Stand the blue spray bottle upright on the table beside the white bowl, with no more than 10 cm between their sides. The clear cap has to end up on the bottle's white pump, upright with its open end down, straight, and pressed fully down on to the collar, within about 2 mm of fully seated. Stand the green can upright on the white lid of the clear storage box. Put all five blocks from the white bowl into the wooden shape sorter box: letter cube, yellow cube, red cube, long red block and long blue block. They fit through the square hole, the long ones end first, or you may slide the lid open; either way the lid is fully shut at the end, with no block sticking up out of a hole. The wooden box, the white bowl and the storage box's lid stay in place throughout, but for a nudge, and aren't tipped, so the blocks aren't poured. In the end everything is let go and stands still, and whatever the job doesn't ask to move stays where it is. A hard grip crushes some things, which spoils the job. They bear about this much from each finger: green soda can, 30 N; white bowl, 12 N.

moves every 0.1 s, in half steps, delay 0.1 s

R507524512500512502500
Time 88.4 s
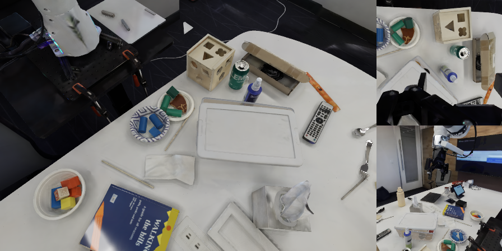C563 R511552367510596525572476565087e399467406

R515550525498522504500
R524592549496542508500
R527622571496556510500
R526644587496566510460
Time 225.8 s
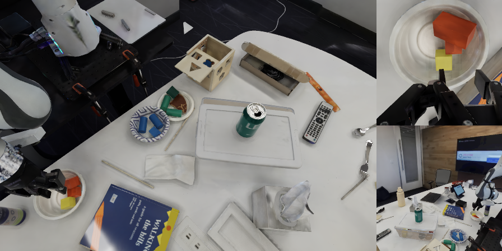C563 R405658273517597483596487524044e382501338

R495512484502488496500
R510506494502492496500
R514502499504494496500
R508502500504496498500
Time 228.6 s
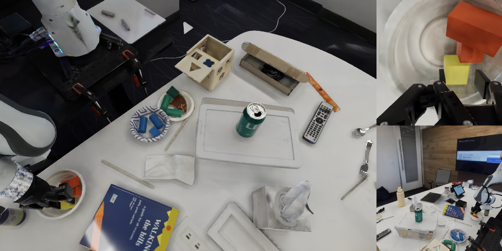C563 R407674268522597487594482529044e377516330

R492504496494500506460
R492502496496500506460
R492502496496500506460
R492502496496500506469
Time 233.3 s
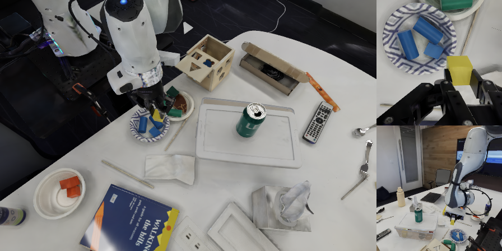C563 R477645333506600493595492471030e444483376

R601458643506538502490
R603460643508536502490
R599462641508534502490
R596462635508534504490
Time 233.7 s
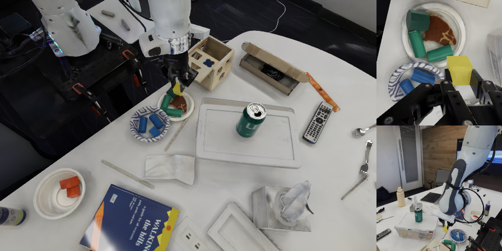C563 R495640359503600496588496452030e447480399

R594464633506532504490
R592464635506530504490
R591466637502520502490
R589468639500512502490e495508566
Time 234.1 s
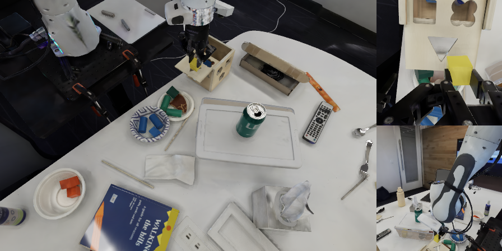C563 R509635383501600501579500439030e445479410

R584476624e503514564
R579486608
R570502578
R565512553494500502490
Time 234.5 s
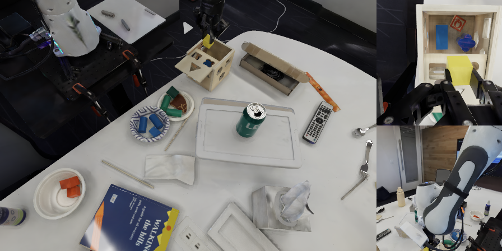C563 R521631406501600503577501436030e444480418

R555532531494500502490
R547546520494500502490
R534554510
R526556501
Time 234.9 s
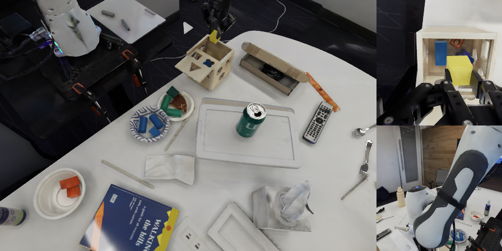C563 R527633413501600501577500436030e447484423

R522554495
R520552491
R523550489
R523548489
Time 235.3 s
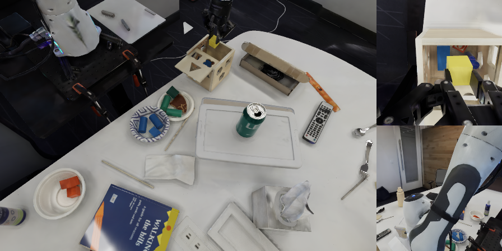C563 R527640414498600500576502435030e452489426

R523550489498496494490
R523550489498494494490
R523554489498494494490
R523556489500496494490
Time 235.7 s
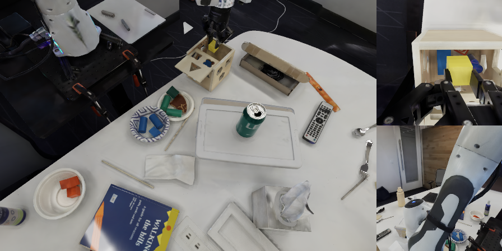C563 R527646414498600500575502434030e456492427

R524560491500496494490
R524562491500496494490
R526564491498494494490
R524566491498494494490
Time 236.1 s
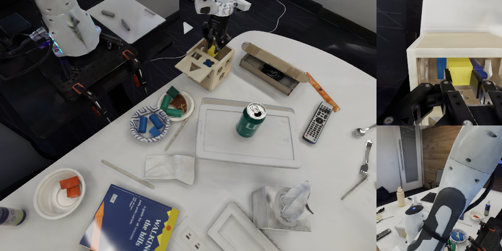C563 R527653414498600501575502434030e460497427

R518550491498496494490
R511534489498496494490
R511520489498496494514
R513510489500496494509
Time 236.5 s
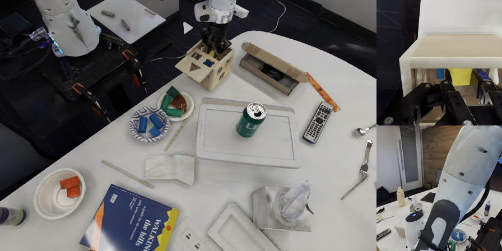C563 R527660414498600500575502434030e463501428

R515506489500496494509
R515506489500496494500
R509482488500496494500
R501456488500494494500
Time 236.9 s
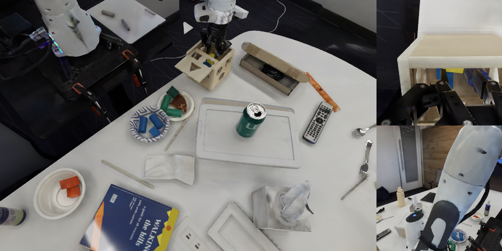C563 R527660414498600500575501434039e463501428

R497430488500496496500
R491408486
R477398479
R463396474
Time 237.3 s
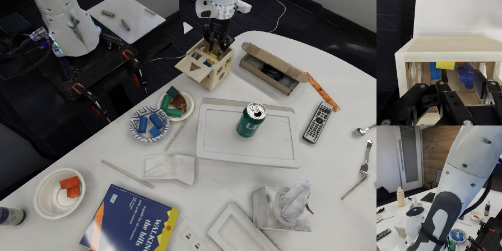C563 R529653413501600500576499435039e460497427

R458408468
R458422466
R463448474
R471468485
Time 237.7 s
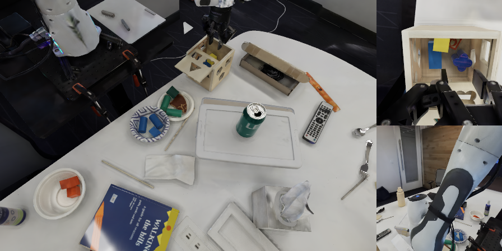C563 R527641409502600500577499436039e453489424

R476482493
R480490497
R482492497
R484490497
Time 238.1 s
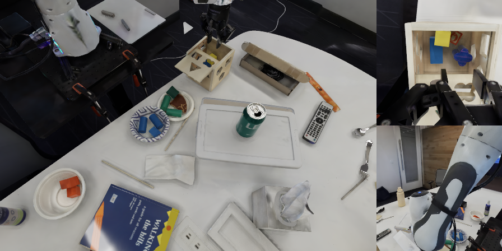C563 R526639408502600501577499436039e451487423

R488490497
R492492498
R496494500
hold
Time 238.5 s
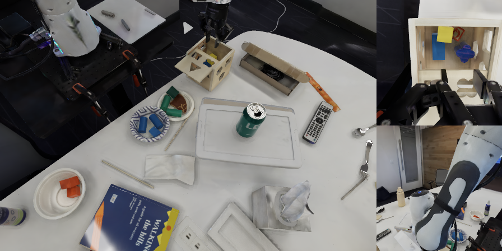C563 R524638407500600500577500436039e450486423

hold
hold
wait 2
R489506473502502498500
R477508445504506498500
